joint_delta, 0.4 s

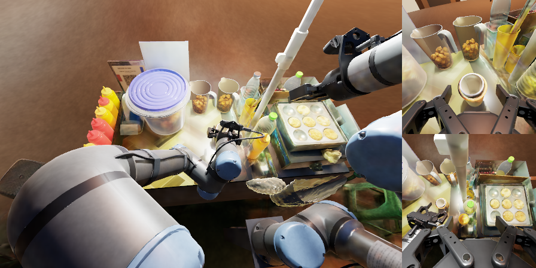R joints -72 -55 -113 -77 81 15, 377 -361 400, 45 -2 -89, 0 -100 2, 88. L joints -134 -118 -120 17 115 -14, 455 -169 124, 79 -17 -59, -28 -95 -10, 88. Camera 73 -6 752, 50 -8 -86, -9 -100 3

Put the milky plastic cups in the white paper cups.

L541598460256354541500
